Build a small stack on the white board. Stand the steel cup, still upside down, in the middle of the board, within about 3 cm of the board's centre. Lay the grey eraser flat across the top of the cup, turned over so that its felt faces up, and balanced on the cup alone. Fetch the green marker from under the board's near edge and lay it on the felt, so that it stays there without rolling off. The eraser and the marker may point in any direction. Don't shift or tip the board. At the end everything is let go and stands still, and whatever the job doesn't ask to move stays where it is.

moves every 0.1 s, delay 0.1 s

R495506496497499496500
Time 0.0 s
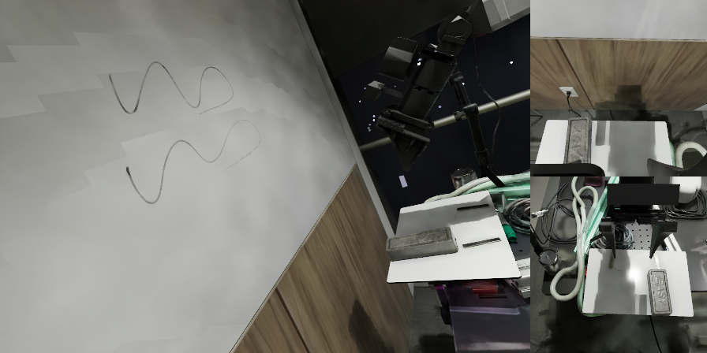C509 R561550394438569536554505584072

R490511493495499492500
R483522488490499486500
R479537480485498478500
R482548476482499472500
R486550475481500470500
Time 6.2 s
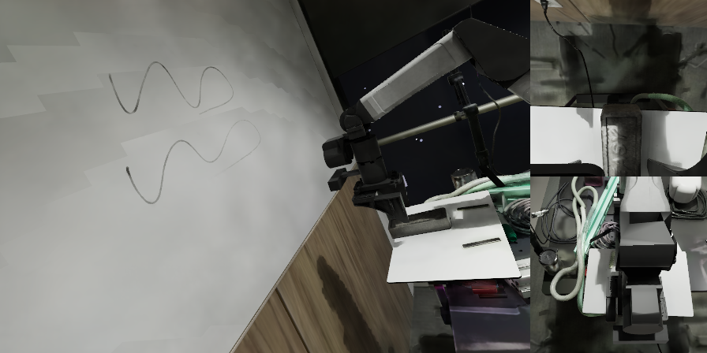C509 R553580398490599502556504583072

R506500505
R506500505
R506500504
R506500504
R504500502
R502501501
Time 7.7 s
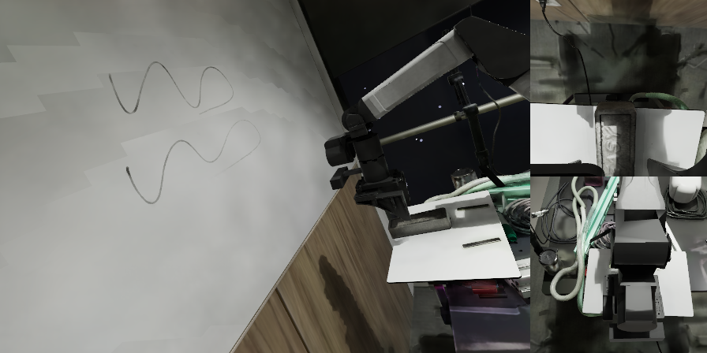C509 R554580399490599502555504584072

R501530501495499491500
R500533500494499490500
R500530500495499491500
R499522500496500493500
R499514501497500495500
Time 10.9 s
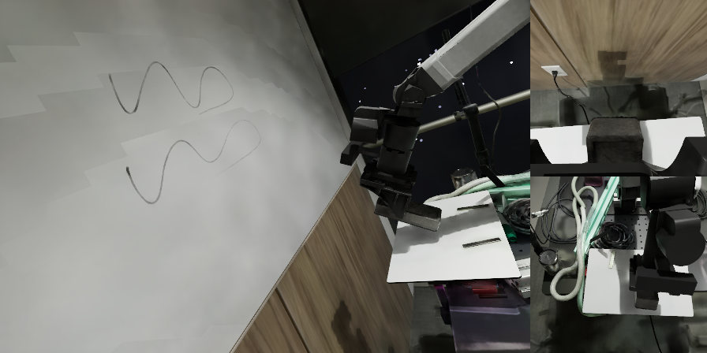C509 R547573392455581537563499578044

R488460488520510531490
R488458488519510531490
R489457488518510532490
R491456488518510533490
R493455487517510533490
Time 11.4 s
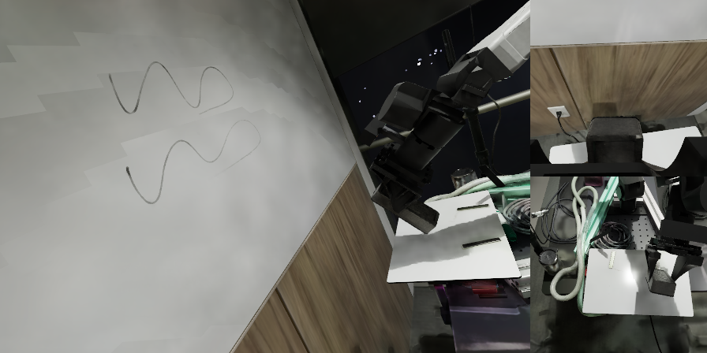C509 R545566385441559554567499574044

R493453486516509534490
R494451485513509535490
R496450485512508536490
R498449485509508537490
R501450485507507538490
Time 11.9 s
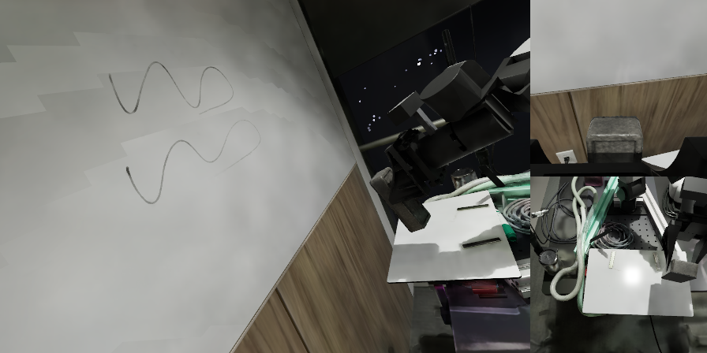C509 R542556376430525567570506571044

R505451487504507538490
R509452488502506538490
R514459490500505537490
R518468491499504535490
R516491492499503522490
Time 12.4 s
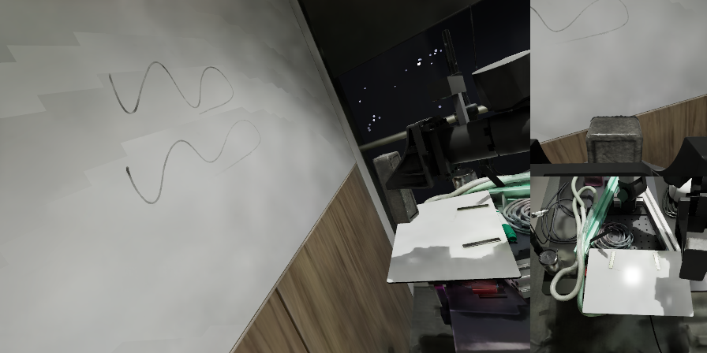C509 R542546369429495570567525570044

R512510493500501509490
R509525493502499500490
R508521495501499499490
R507524495502499496490
R506522495502499495490
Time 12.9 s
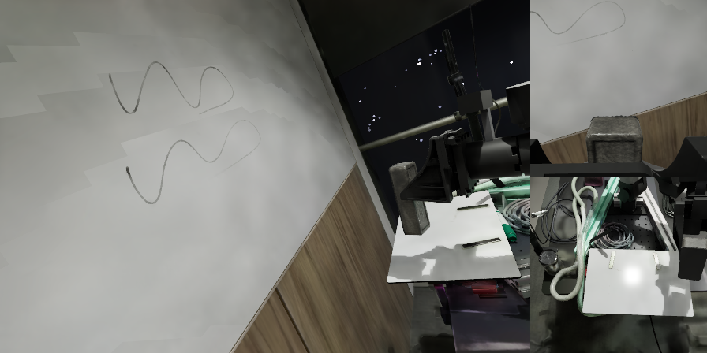C509 R544554367429491570567525570044

R506525494502498494490
R507525495502498494490
R506519496502498496490
R506515497501499497490
R505511497501499499490
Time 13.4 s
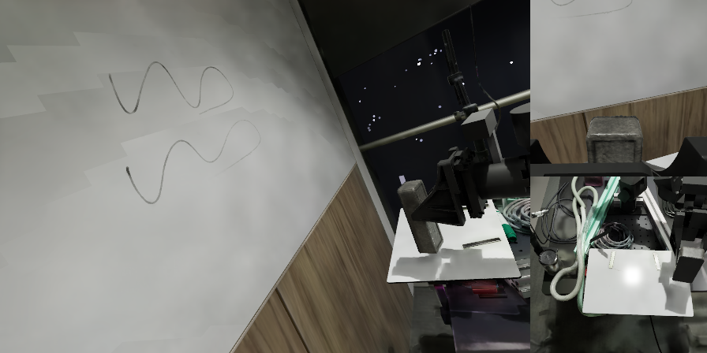C509 R545563365428497569568515572044

R505508497501499499490
R505509498
R506507498501499500490
R506508498501499499490
R506507498
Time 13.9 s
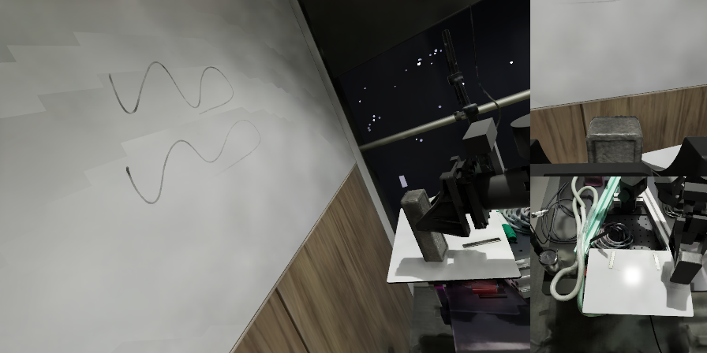C509 R545568365427499569568510572044

R505504497
R505502498
R505499498
R505497498
R505498498
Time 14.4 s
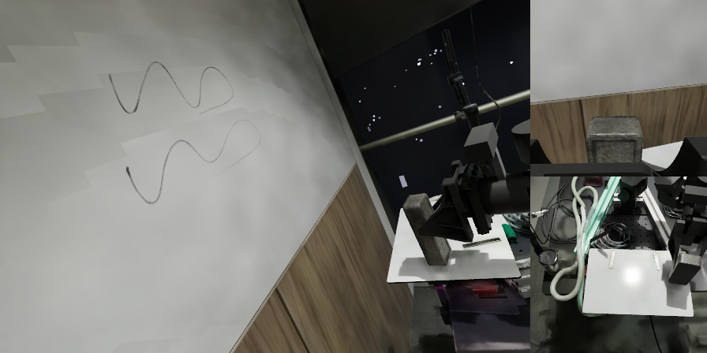C509 R545570365427501568568508573044

R505498498
R504497499
R502496500
R501496500
R501496500
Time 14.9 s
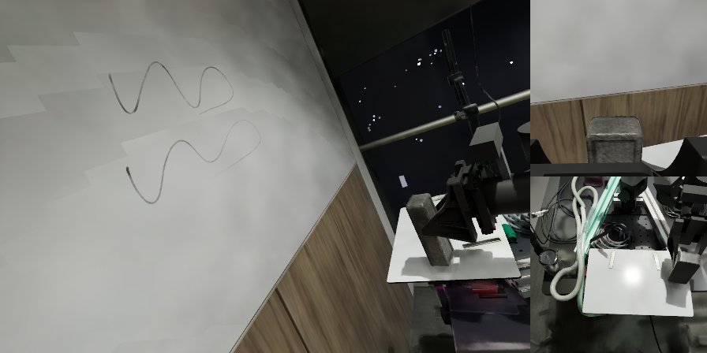C509 R546570365427500568568508573044

R501497500
R500498500
R500498500
hold
hold
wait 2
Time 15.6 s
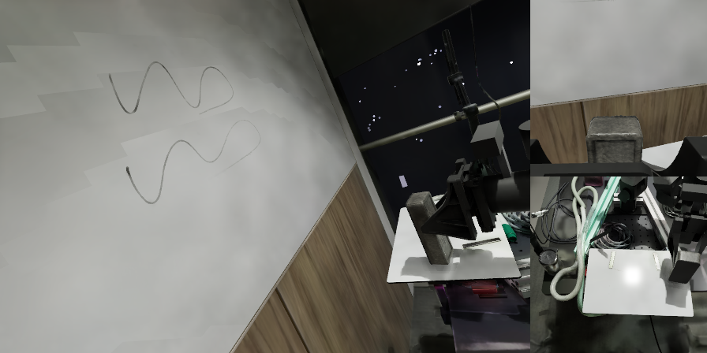C509 R546569365427499568568510573044

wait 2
R500505500501500497490
R500510500501500495490
R500514500502500494490
R500518500502500492490
R500517500502500492490
R500516500502500493490
R500514500502500494490
R500514500501500494490
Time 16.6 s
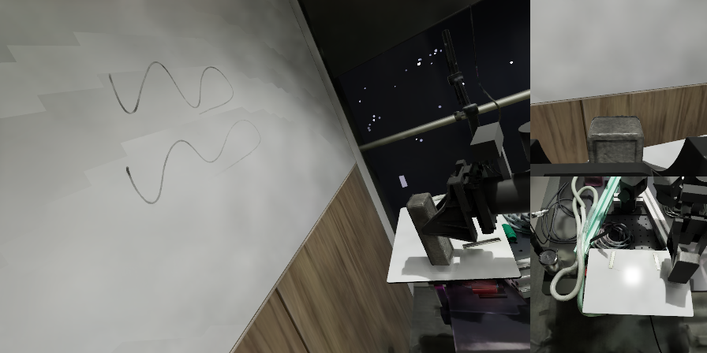C509 R546570365427500568568509573044

R500513500501500494490
R500512500501500494490
R500511500501500495490
R500508500501500497490
R499504500500500499523
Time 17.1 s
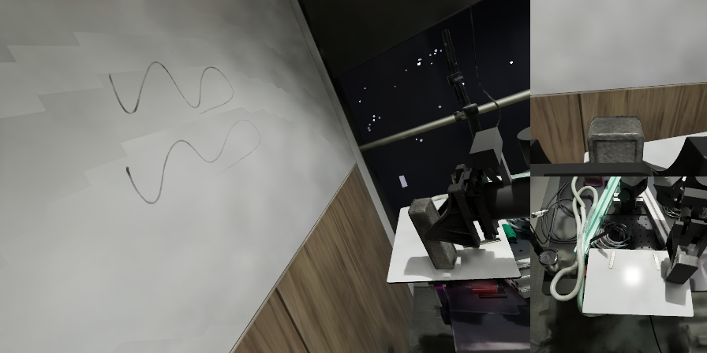C509 R546573365427502568568504573044

R499500500500500500523
R499500500500500500519
hold
hold
hold
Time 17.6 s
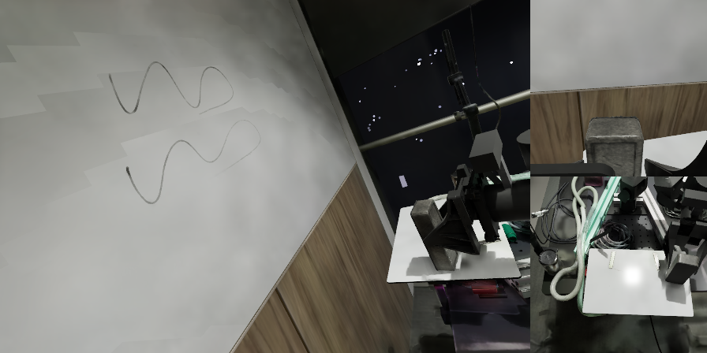C509 R546574365427503568568503573066

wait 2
R506498493498496499508
R512496486497493498508
R520491481494489496506
R527488481493488494500
R531486493490490486500
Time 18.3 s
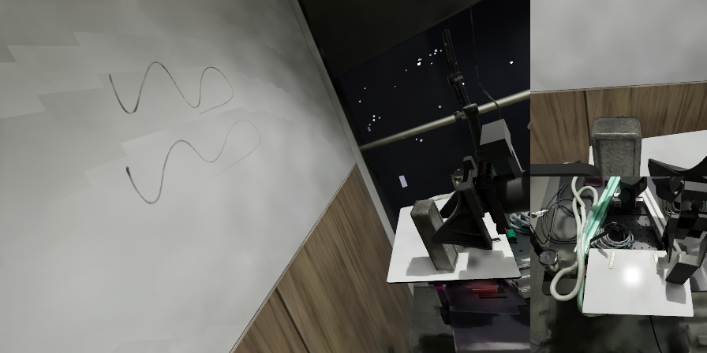C509 R550570361423505564564506576074

R533488503489491478500
R532487512487491472500
R535490517486492470500
R536504523485492467500
R535515525484490466500
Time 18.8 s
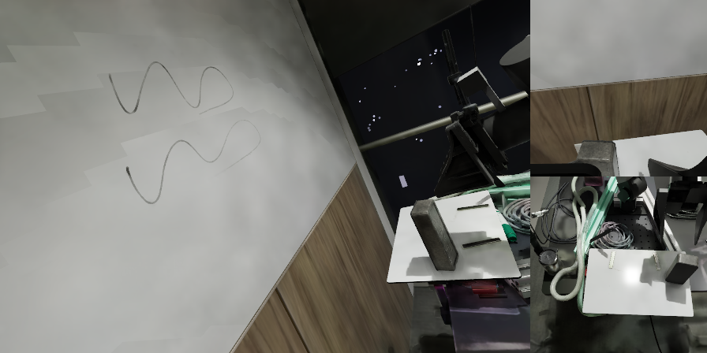C509 R558555366422525557561510579074

R531522527483490467500
R525520525482488470500
R515516511485486478500
R513512511486485481500
R514509514487485482500
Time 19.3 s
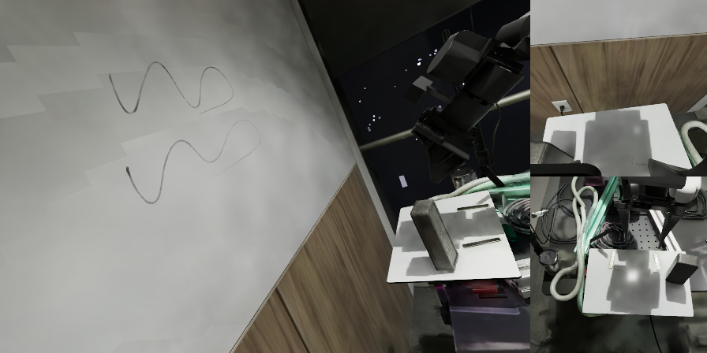C509 R568558382437560550565504576074

R512502517489488485500
R514501521491488486500
R517502520492487486500
R519503523493487486500
R523504527494487486490
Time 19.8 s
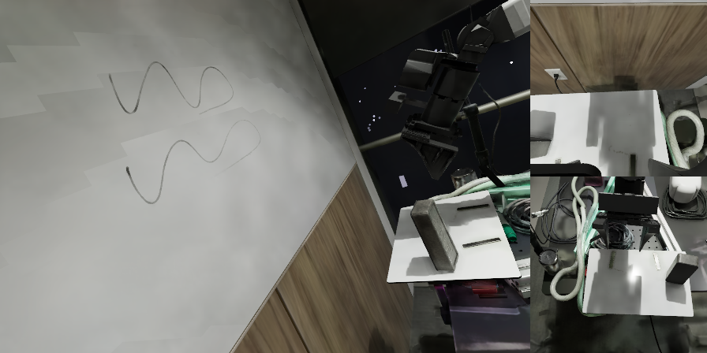C509 R574561394449578537561502580074

R524504526495486486490
R525504528496485486500
R518501518497487490506
R519502518499487491500
R522502520499487491500
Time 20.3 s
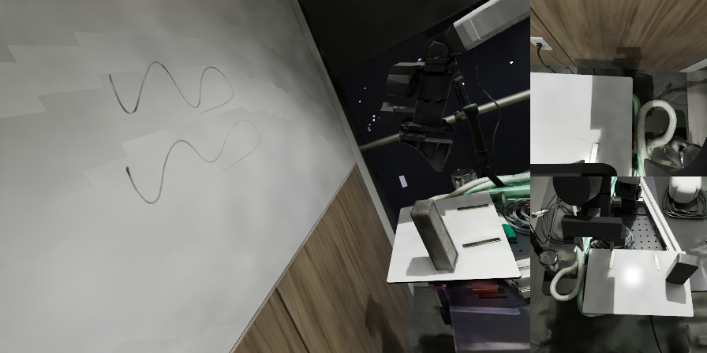C509 R583563406461588527553497585065

R527503529500487489500
R521502523500489492500
R521502522501487492500
R523502524501486492500
R528503531502486491500
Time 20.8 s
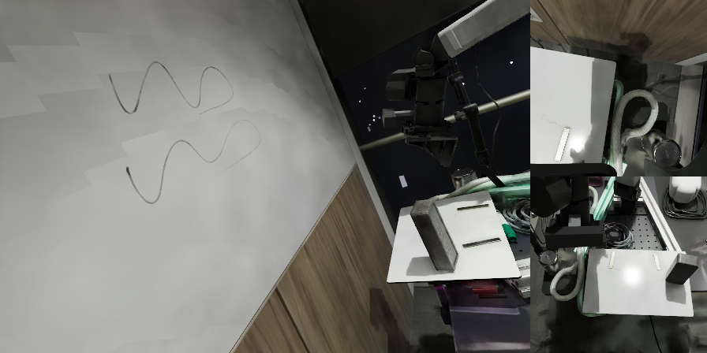C509 R592566415470593522544492590065

R522502525502489493500
R522503524502488492500
R524503527502487491500
R530505534503487489500
R524504527503490492500
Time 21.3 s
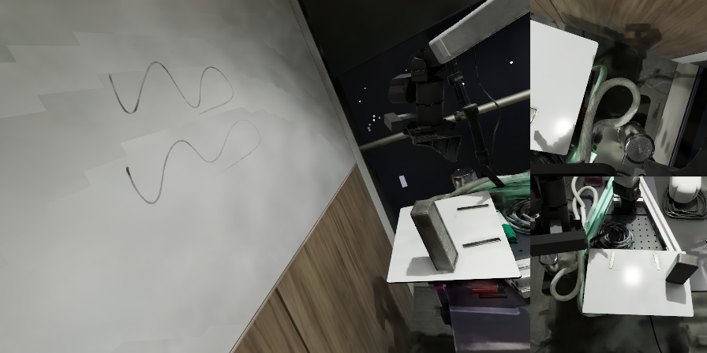C509 R601569425477596519532489594065

R521509521500491492500
R516511519499491492500
R516514519498492492500
R517514517498494492500
R514507514500495494500
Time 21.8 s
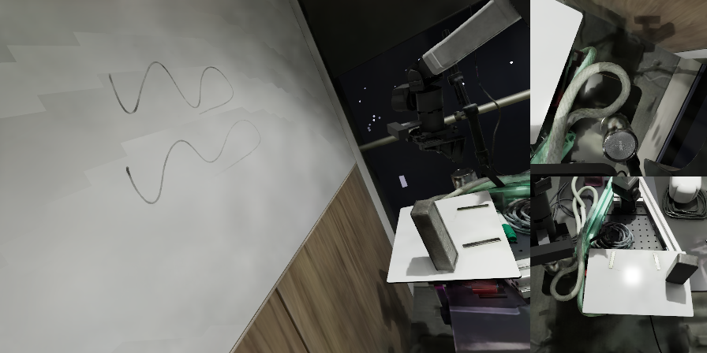C509 R607575431484598513522491597065

R510505511500497496500
R508504509500498497500
R507506508499498497500
R507507507499499497500
R506506507499499498500
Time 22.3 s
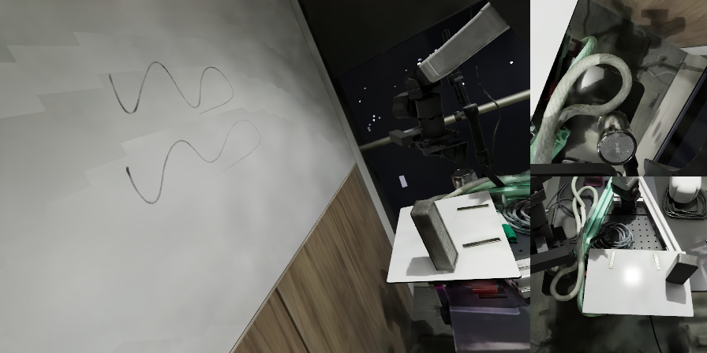C509 R609579433488599509519493598065

R506505507499499498500
R506505507499499498500
R506503507
R506500506
R506498506
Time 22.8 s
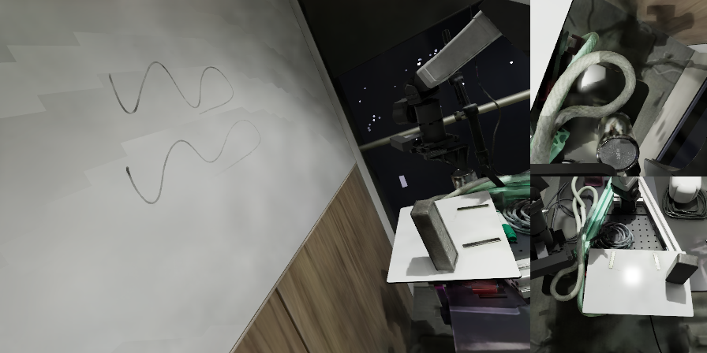C509 R609582433489599506519496598065

R505497506
R505497506
R505497506
R505498505
R503499503
hold
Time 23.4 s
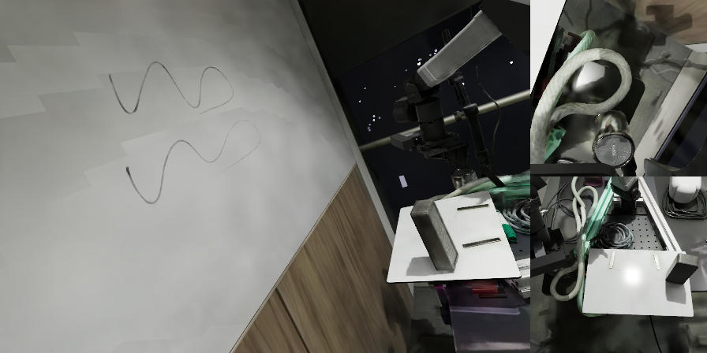C509 R611581434490599507518495598065

hold
hold
hold
R500508500498500499500
R501515500495500498500
R501520500494500498500
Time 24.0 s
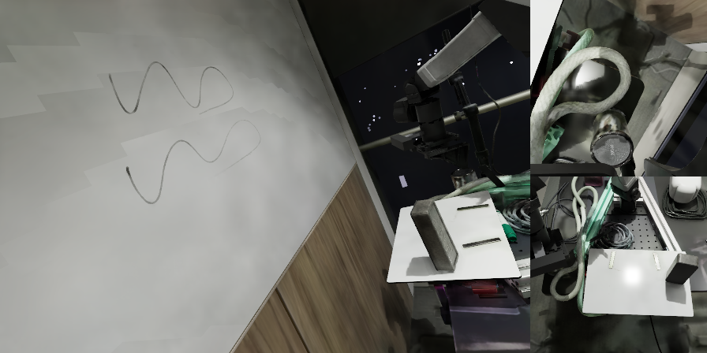C509 R611582435490599507518495598065

R501521500494500498500
R501516500495500499500
R501513500496501499500
R501507501
R500503501
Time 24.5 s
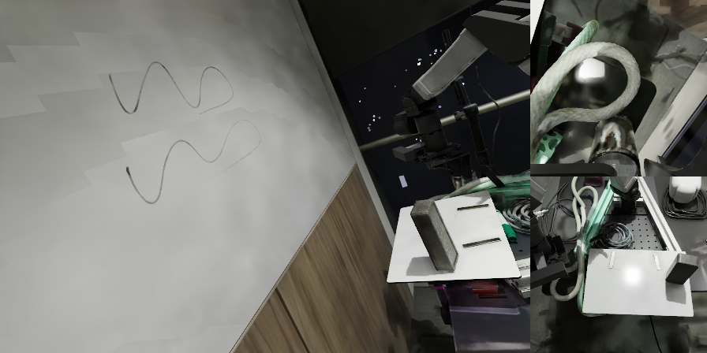C509 R611590435494600498518504598065

hold
hold
hold
hold
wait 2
R500500499500500500476
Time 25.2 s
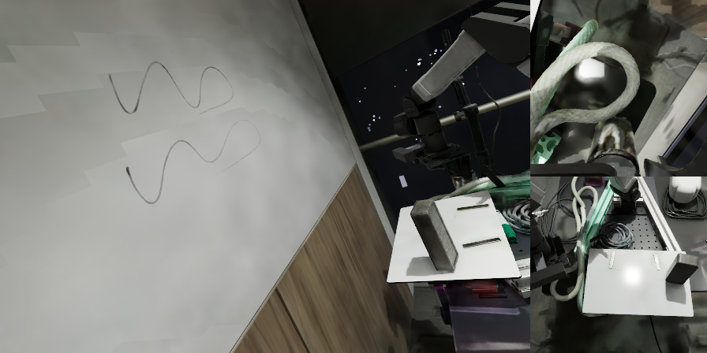C509 R611590435494600497518504598065

R500500499500500500476
R500500500500500500487
R500500500501500500488
R500500500501500500488
R500500500500500500488
R501486501505500502490
R501472502509501503490
R501450501516502506490
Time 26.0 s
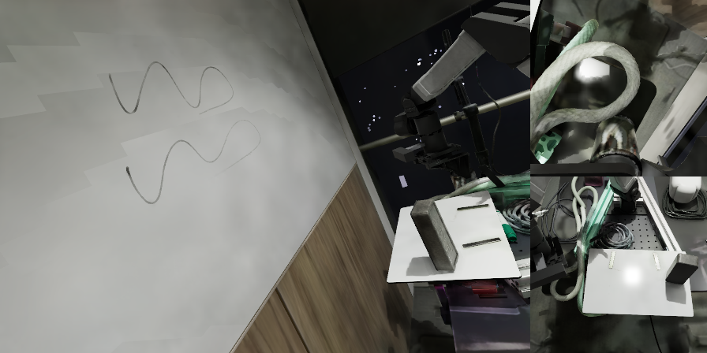C509 R611590435494600497518504598053

R501428501523503508490
R490422490523509509490
R480428479519515509490
R472454470508519507490
R464474465500519505490
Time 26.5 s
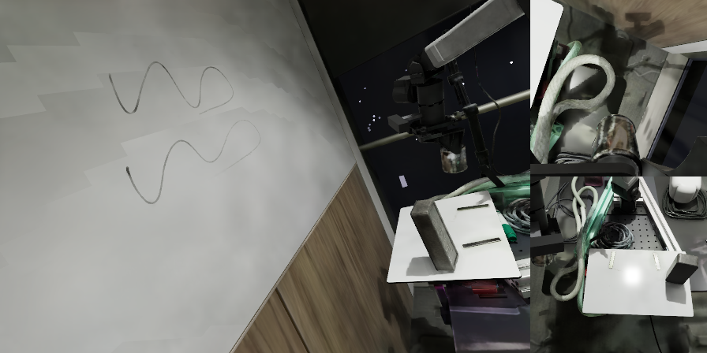C509 R609568433486597521527483595053

R467484466497519504490
R471487466496521504490
R471488466495522504490
R472489468495520503490
R470491467494520503490
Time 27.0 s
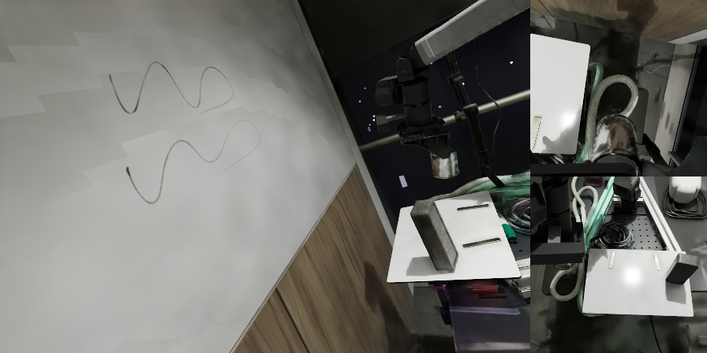C509 R596564422486597519546489588053

R469495466493521503490
R471498468493520502490
R470498467493520503490
R469497466493520503490
R468496466494520503490
